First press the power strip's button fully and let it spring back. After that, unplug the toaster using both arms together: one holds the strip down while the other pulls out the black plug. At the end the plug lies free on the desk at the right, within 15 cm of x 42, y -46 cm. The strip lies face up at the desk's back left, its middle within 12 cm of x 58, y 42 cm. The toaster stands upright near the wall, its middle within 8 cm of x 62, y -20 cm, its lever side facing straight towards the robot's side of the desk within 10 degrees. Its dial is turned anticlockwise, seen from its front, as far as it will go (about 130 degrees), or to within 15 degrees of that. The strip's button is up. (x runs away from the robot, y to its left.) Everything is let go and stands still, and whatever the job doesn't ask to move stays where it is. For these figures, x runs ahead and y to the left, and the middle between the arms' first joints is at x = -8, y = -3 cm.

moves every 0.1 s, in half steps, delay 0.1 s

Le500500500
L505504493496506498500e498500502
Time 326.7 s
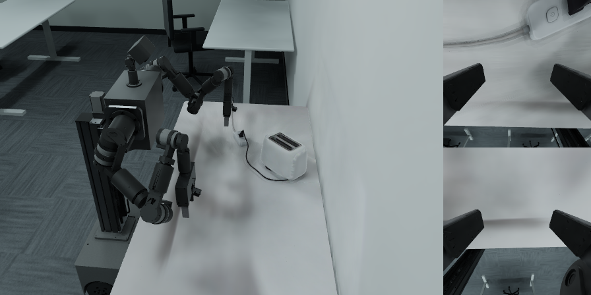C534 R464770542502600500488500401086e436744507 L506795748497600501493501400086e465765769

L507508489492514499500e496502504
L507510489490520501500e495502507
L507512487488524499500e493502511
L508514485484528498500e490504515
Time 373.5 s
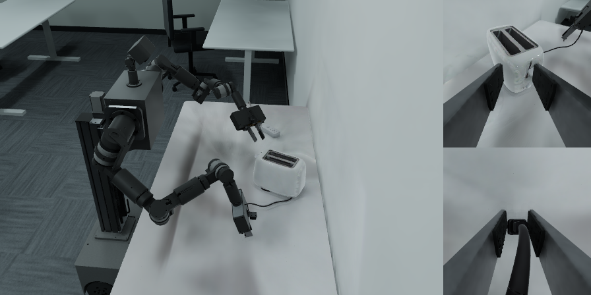C534 R525801538531595501503500400024e441748515 L544767658542554427413500450037e479747769

hold
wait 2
L500512500
L500522498
L500528498e485534488
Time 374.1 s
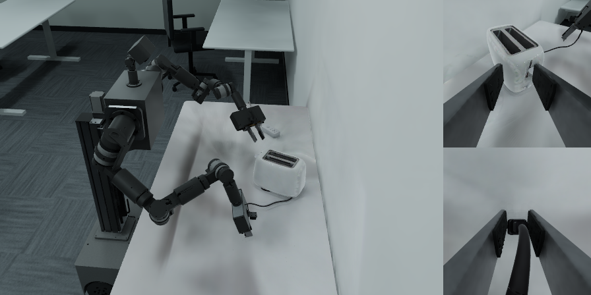C534 R525801538531595501503500400024e441748515 L544768658542553426413499450037e478748770

L500528500e482538484
L498530498
L500520500
L500518500
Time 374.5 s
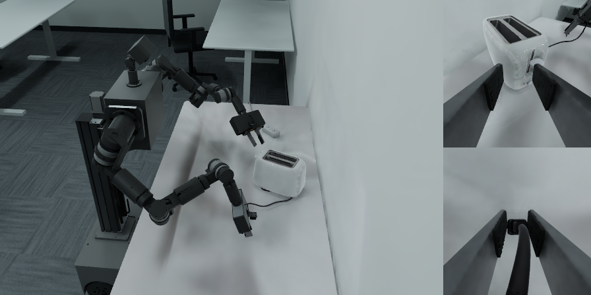C534 R525801538531595501503500400024e441748515 L543775658542554427413499450037e475755768

L500524500
L500530500e483530488
L500530498e482532486
L498530498
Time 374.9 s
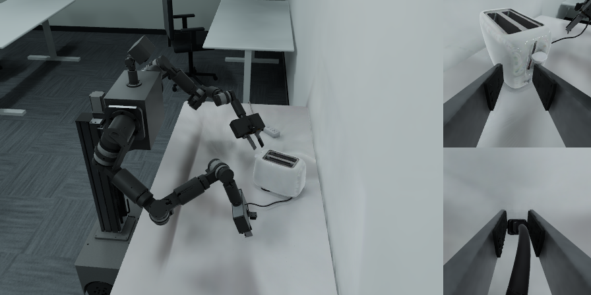C534 R525801538531595501503500400024e441748515 L543780657542553426413499450037e473758767

L500516500
L500518498
L500526498
L500530500
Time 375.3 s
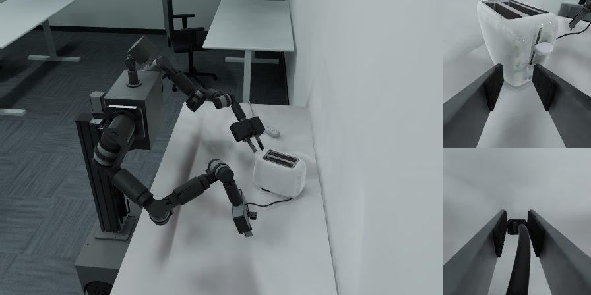C534 R525801538531595501503500400024e441748515 L544784657542553427413499450037e471761766

L500528500
L500528498500498500500e485520490
L500518498e487518489
L500518498
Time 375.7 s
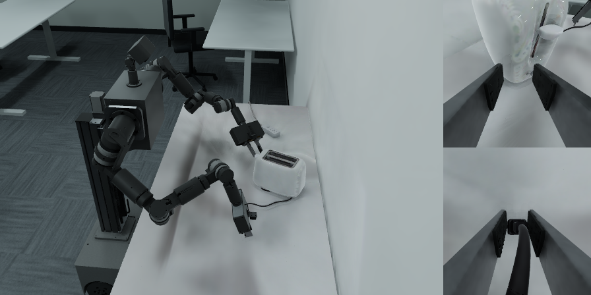C534 R525801538531595501503500400024e441748515 L543790656542553427413499450037e469764765

L502524500
L500528498
L500528498
L500526498
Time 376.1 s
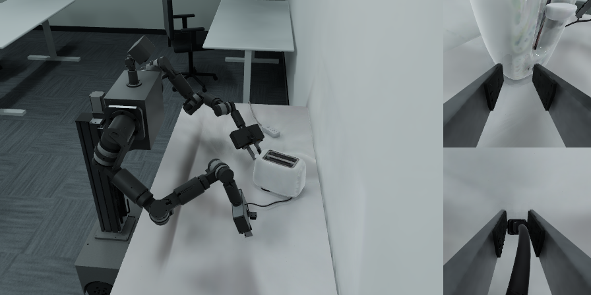C534 R525801538531595501503500400024e441748515 L544794657542553427414499450037e468765764

L505520489
L510516481
L508510483
L508502485
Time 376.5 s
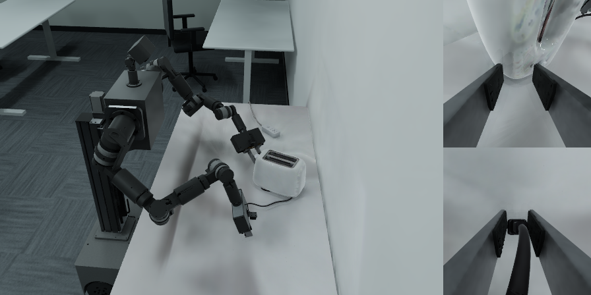C534 R525801538531595501503500400024e441748515 L545799654543554427414499449037e468766761

L508496485
L508492483
L506492485500498498500
L504490485e493510477
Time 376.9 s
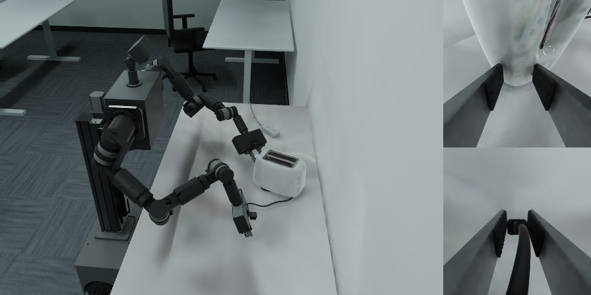C534 R525801538531595501503500400024e441748515 L547798651543553427414500449037e469766757

L502490484500496500500
L500492482
L502490482498496498500
L502492480498494498500
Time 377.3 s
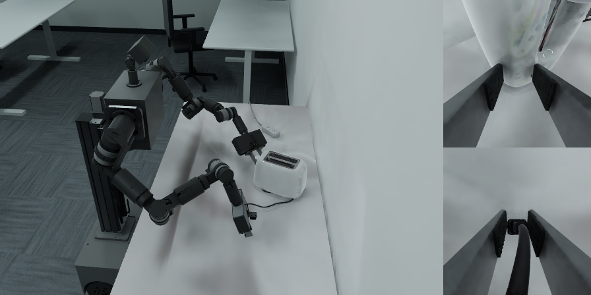C534 R525801538531595501503500400024e441748515 L547797648545553428415500447037e468768752

L502496478
L503498475500496498500
L503496475498494498500
L501496476
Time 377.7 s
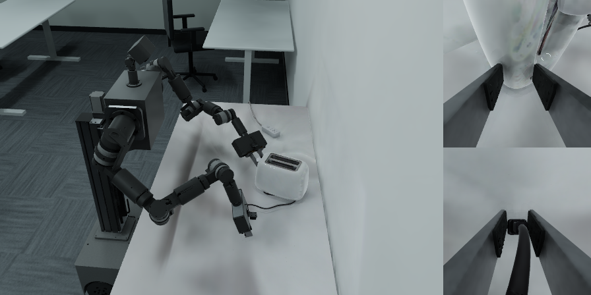C534 R525801538531595501503500400024e441748515 L548795643549552430418500443037e466769747

L501496476498496500500
L504496477500494500500
L501496476500496498500
L502498478498496498500
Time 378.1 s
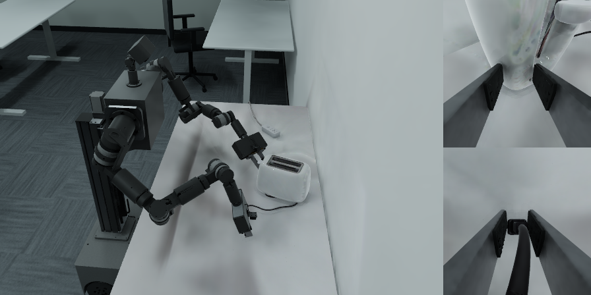C534 R525801538531595501503500400024e441748515 L549795638551551431420501440037e465770742

L502498478
L501498476500498500500e509490487
L503498475500496500500e511488487
L504498477
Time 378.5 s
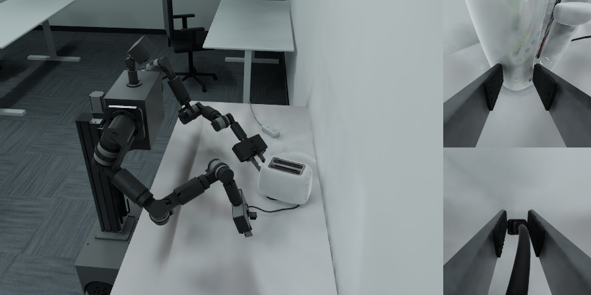C534 R525801538531595501503500400024e441748515 L549795634553551432422500438037e465769737

L502498478498498498500
L501498476
L501498476498498498500
L500498486
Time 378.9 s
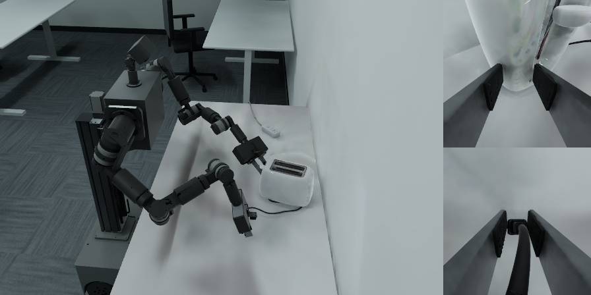C534 R525801538531595501503500400024e441748515 L550794629555549433422500437038e466768734

L501498488e512490499
L502498486e514486496
L502498486
L502498486500498500500
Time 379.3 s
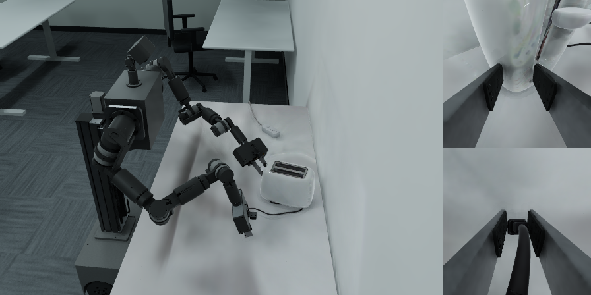C534 R525801538531595501503500400024e441748515 L550794627555549433423500437038e466767732

L503498488
L501498488
L501498488
L501498490498500498500e508492501
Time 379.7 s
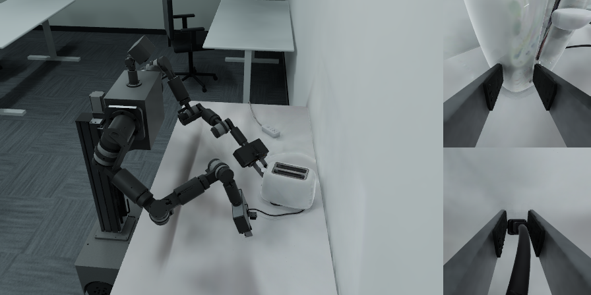C534 R525801538531595501503500400024e441748515 L551794624556549433423500436038e466766729

L501500492e510492503
L501500492
L501498492
L501498494
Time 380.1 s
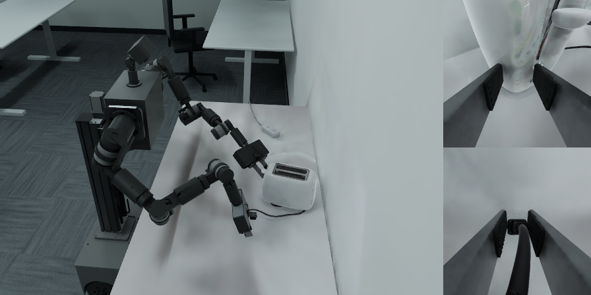C534 R525801538531595501503500400024e441748515 L551794622556548433423500436038e467765729

L501498494
L499500494
L500500496
L502500496500498500500
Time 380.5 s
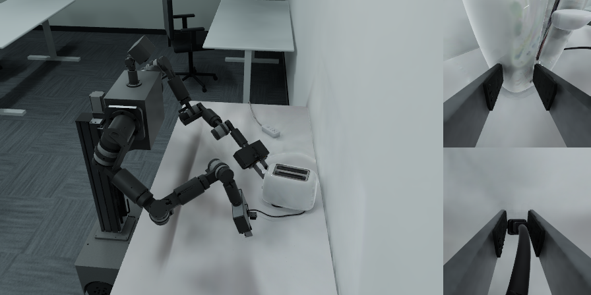C534 R525801538531595501503500400024e441748515 L551794621556548433423500436038e467764728

L501498494
L499498494e506494501
L499498494e508492503
L502500496
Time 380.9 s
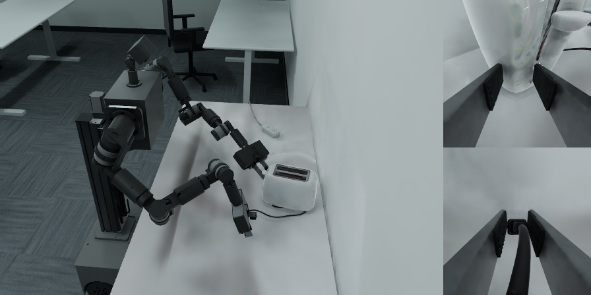C534 R525801538531595501503500400024e441748515 L551793620557548433424500435038e468763727

L502500496
L499500494
L499500494
L502498496
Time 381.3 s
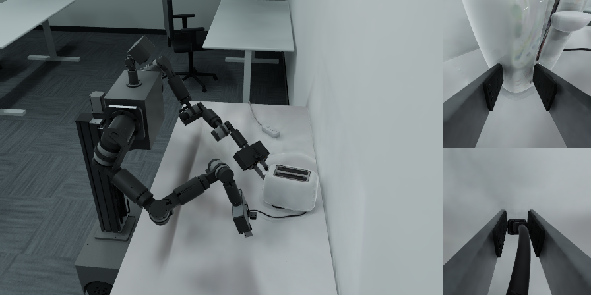C534 R525801538531595501503500400024e441748515 L552793619557548433424500435038e468763726

hold
hold
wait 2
L495500492500498498500
L492500485
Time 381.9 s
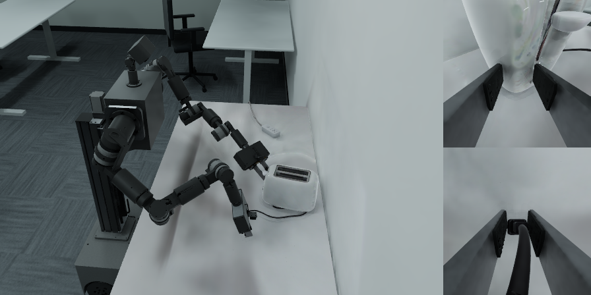C534 R525801538531595501503500400024e441748515 L552793619558548434424500435038e468762725

L490500481500498500500
L492498483498496500500
L495498491
L495500491e506494497
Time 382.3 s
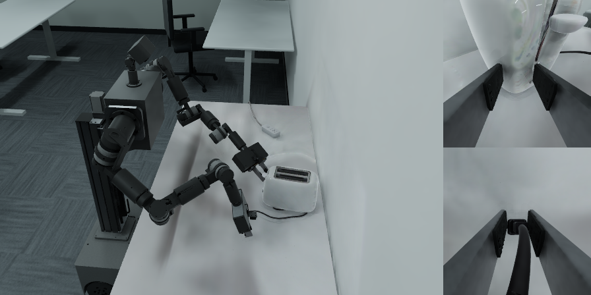C534 R525801538531595501503500400024e441748515 L550793616559547435426500433038e466763722

L495500489e508490495
L495498489502498500500
L495498489
L495500489
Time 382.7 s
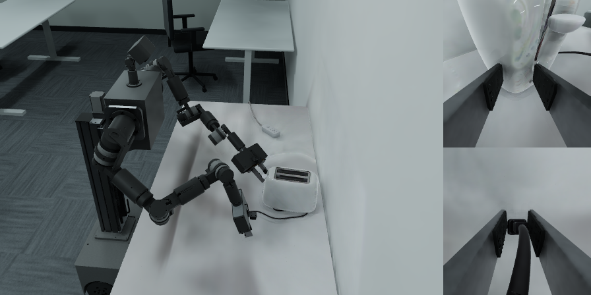C534 R525801538531595501503500400024e441748515 L549793613560548436427500432038e466762720

L495500491
L495498492500498500500
L495498492
L497500492e506494499
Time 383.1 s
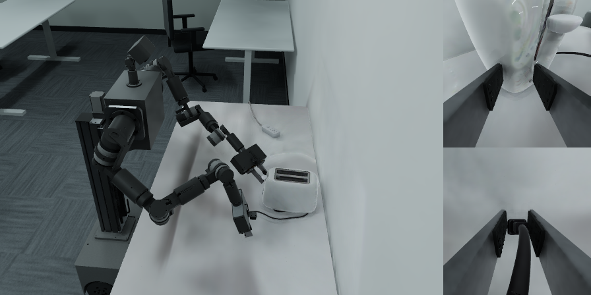C534 R525801538531595501503500400024e441748515 L548793612561548436427500431038e465762718

L497500494e506494501
L497500494
L497500494500498500500
L497500494
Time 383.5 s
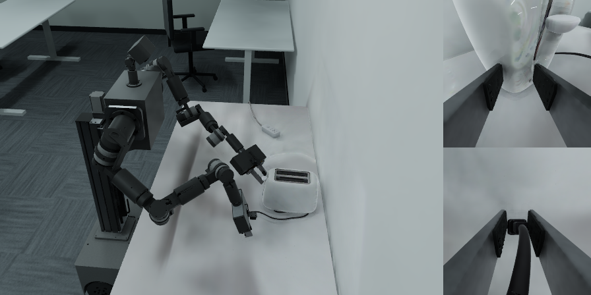C534 R525801538531595501503500400024e441748515 L548793611561548437428500431038e465761718

L498500496
L498500496
L498500496
L498500496
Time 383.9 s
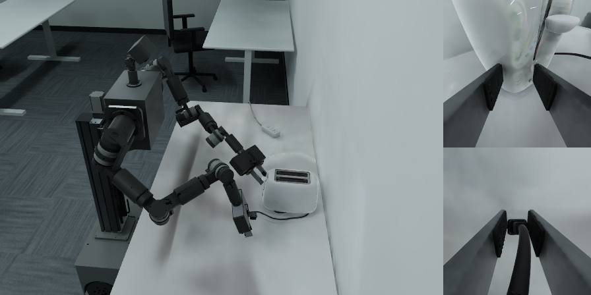C534 R525801538531595501503500400024e441748515 L547793610561548437428500430038e465761717

L497498494
L497500494500498500500
L497500494
L498500496
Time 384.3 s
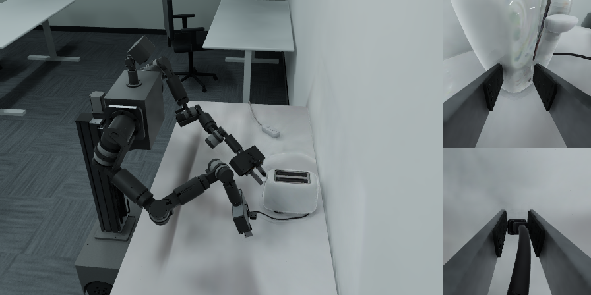C534 R525801538531595501503500400024e441748515 L547793609562548437429500430038e465760716

L498498496
hold
hold
hold
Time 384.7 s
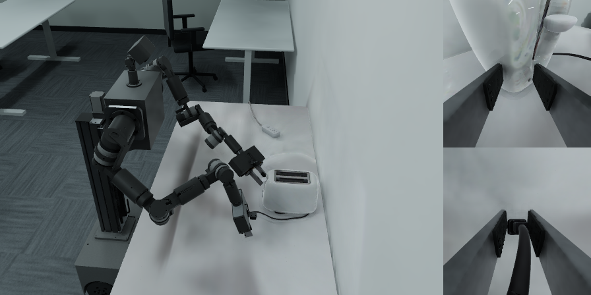C534 R525801538531595501503500400024e440749515 L547793609562548437429500430038e465761717

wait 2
R495510494 L493500507
R489520491 L485500514
R487524491 L484502518
R487524491 L484504518
R487522489 L484504520
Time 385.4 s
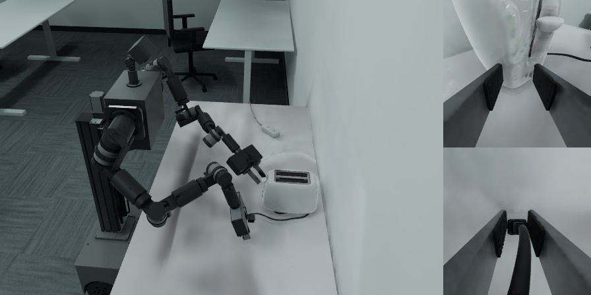C534 R522805537531595501503500400024e438750514 L543792611561547437428500430038e464763720

R489522489 L486502520
R493520495 L488500521
R498516498 L489498523
R500508500500500500540 L489498523e484522516
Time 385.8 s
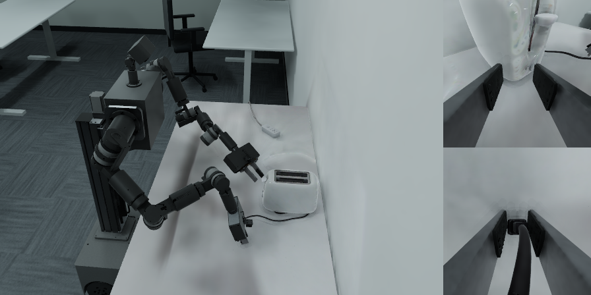C534 R521809536531595501503500400024e436752513 L540791615561547437428500430038e463767724

R500502500500500500540 L491500523e481522514
R500500500500500500540 L491498523
R500500500500500500517e499490492 L491498525
R500500500502500500507e499490490 L491498525
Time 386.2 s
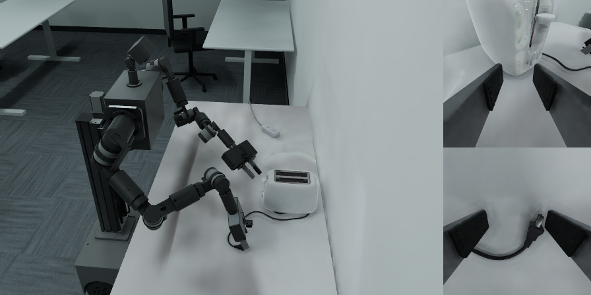C534 R521810536531595501504499400079e435752513 L538791620561547437428500430038e461771728

L491498523
R500488500 L491498523e483518512
R500476500 L491500523e479520510
R500482500 L496500515
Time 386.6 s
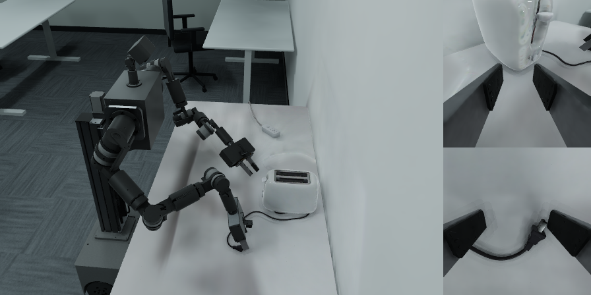C534 R521807536531595501504500400080e436751512 L535790624561547437428500431038e459773731

R500484500 L496498515
R500476500 L492498519
R500482500 L494500515
R500482502500502498500 L494500515
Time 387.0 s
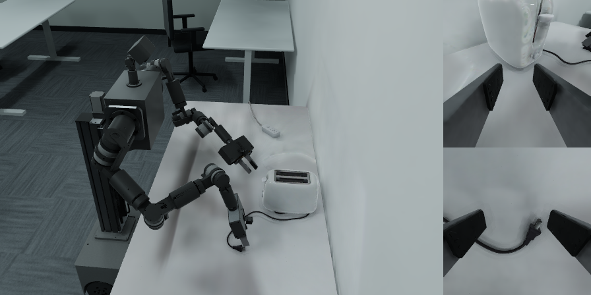C534 R521803536531595501504500400080e437749512 L535790628561547437428500430038e457775734

R498476502 L492498519e483514508
R498484500 L496500515e482512502
R492490505500504486491 L494498515
R483490512499506474491 L492496519
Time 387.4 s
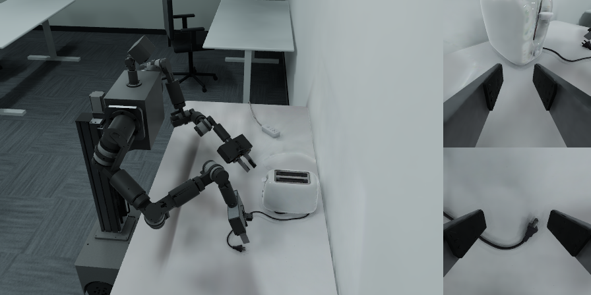C534 R520799537536593500501500400075e435750510 L533789630561547436428500431038e455777735

R485496508500504484500 L496500515
R485498508500504482489 L493500513
R483494512499506474489 L492498517e483512508
R483500508500504484495 L496500515e482510502
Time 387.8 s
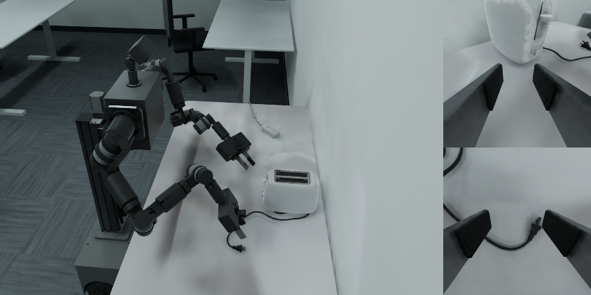C534 R517797539551586498497499400064e425754507 L531789634561547437428501431038e454778737

R485498510500504484488 L495496513
R485496512500504480489 L495492513
R481500512498504482500 L495492513
R483494512500504480490e454526501 L495486513
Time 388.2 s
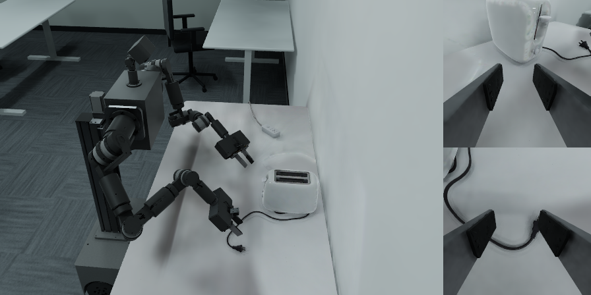C534 R515796540562578495492499400053e416759505 L530787636561547437428500430038e452779738

R483488514500504478491e450528504 L497480510
R489482509500504484492 L497478508e497502494
R495478507499500490494 L499478506e497500492
R498488504 L498488502
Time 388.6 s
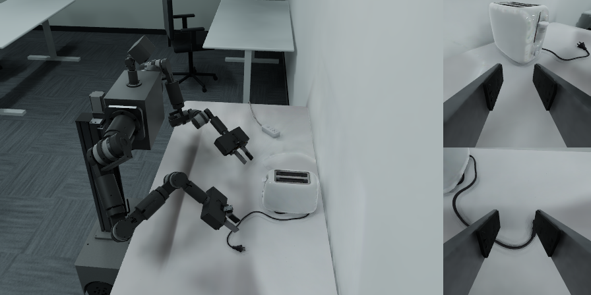C534 R513791541572569492490500401042e410762505 L529783638561548437428500431038e453779739

R499486506502500498494 L498486504
R499478506502500496494 L499478506
R499486506e495512509 L500486504
R498500504e495512509
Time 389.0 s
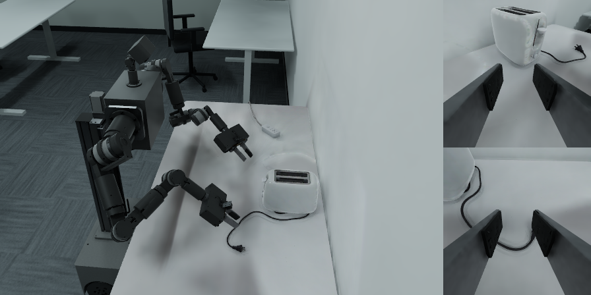C534 R513787540574566491488500401037e409763506 L529780639561547437428500431038e453779738

R497506506
R499504506
R499504506
R499504506
R498502504
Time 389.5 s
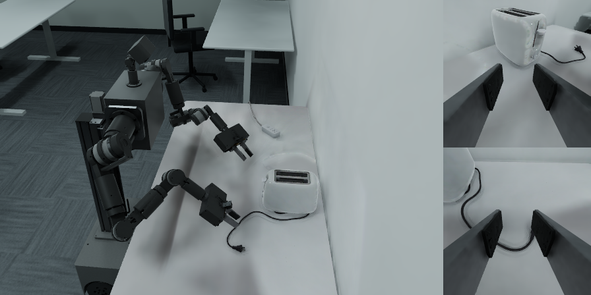C534 R513788541574567492489500401036e409764507 L529780639561547437428500431038e453779738

hold
hold
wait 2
R509504509504502496500e503508508
R534514532513508490500e507522525
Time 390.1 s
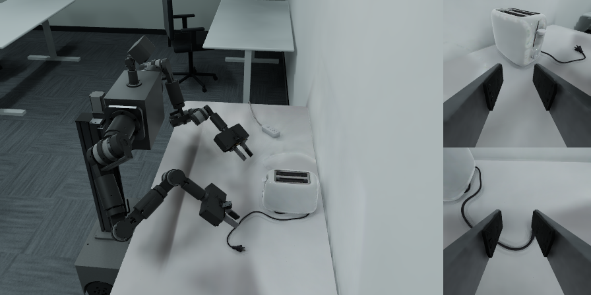C534 R513788541575566492488501401036e410766509 L529780639561547437428500431038e453779738

R559530564526512483500e516540551
R575538596536512478500e516554573
R575544629542510475500e516558589
R564544656542504475500e511556599
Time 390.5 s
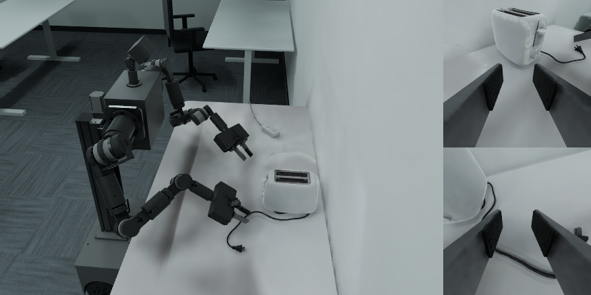C534 R528796560584555500481529406036e412774521 L529780639561547437428500431038e453779738

R543540672538496480500e505548602
R523532670535492486500e502538594
R506522646527490489500e498526577
R498512593517492494500e497514547
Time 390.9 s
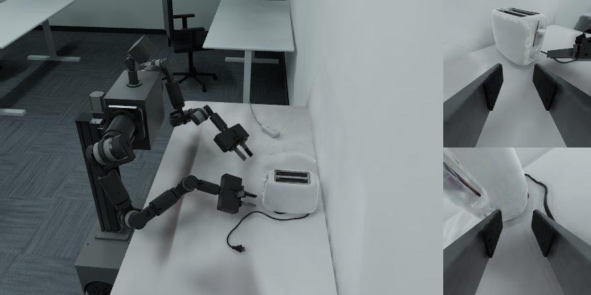C534 R534803594589543516489554416036e413782538 L529780639561547437428500431038e453779738

R498504536506496497500e498504518
R501500506
hold
hold
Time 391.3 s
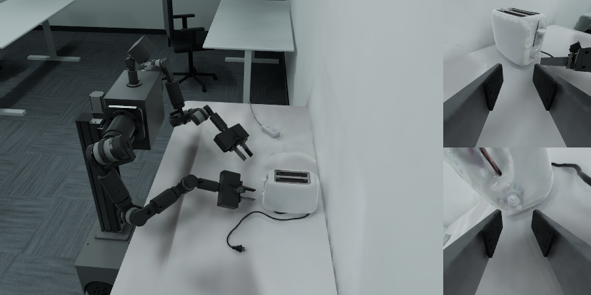C534 R534803599589541519491556417036e413783543 L529780639561547437428500431038e453779738

hold
R506502503
R515504506500502500500
R511502505
R511500505
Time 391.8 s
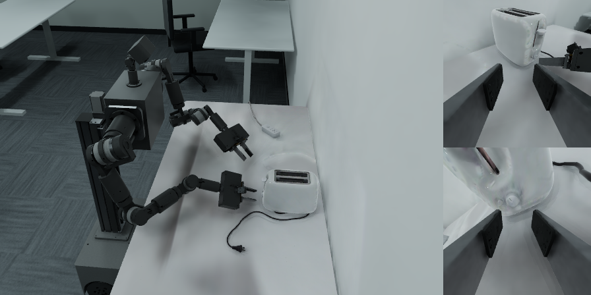C534 R535804600589542518491556417036e414783544 L529780639561547437428500431038e453779738

R513502505
R513500505500502500500
R510500503
R512500503
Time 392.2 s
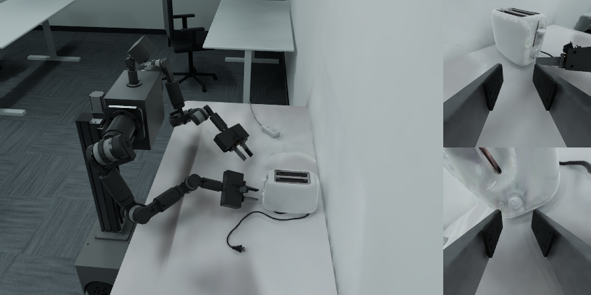C534 R538804600589542517490556417036e416782545 L529780639561547437428500431038e453779738

R512502501
R508500501
R508500499
R508500499
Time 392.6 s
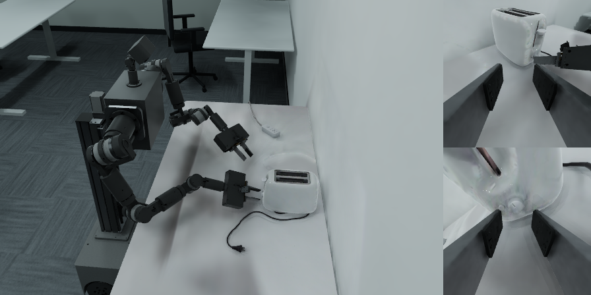C534 R540805600589541517490555417036e418782546 L529780639561547437428500431038e453779738

R508500499
R506500499
R506500499
R506500501
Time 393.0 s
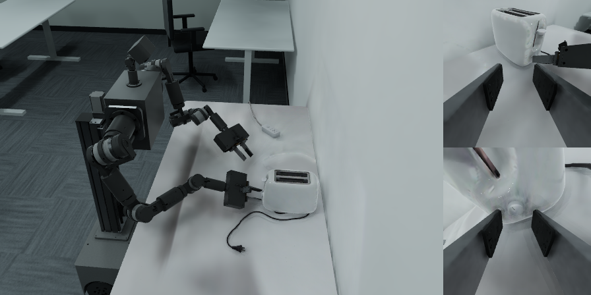C534 R541805600589541517490555417036e419782546 L529780639561547437428500431038e453779738

hold
R502500500
R504500500
R504500500
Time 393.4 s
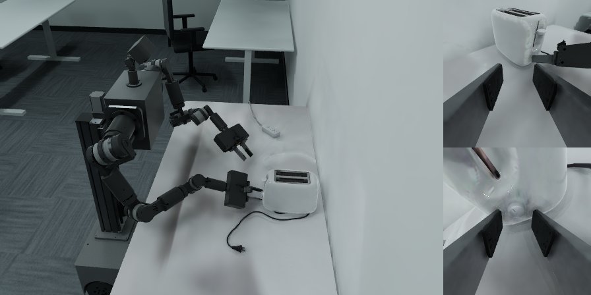C534 R542805600589541517490555417036e419781547 L529780639561547437428500431038e453779738

R504500500
R504500500
hold
hold
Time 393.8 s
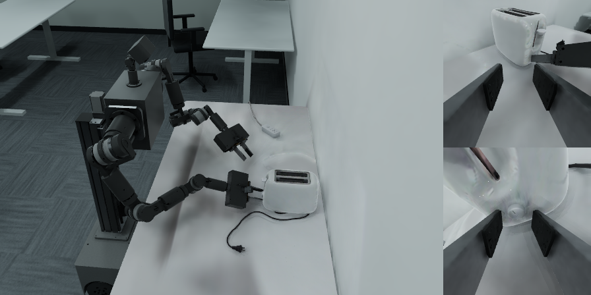C534 R543805600589541517490555417036e420781547 L529780639561547437428500431038e453779738

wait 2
R500500498500502500495
R500500498500502500495
R500500500500500500490
R500500500500500500490
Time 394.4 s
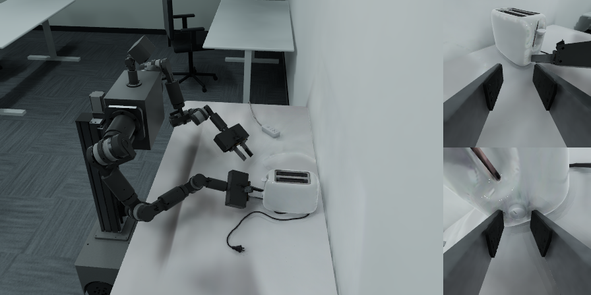C534 R543804600590541517490556418030e420781547 L529780639561547437428500431038e453779738

R500500500500500500490
R500500500500500500490
R500500500500500500490
R500500500500500500490
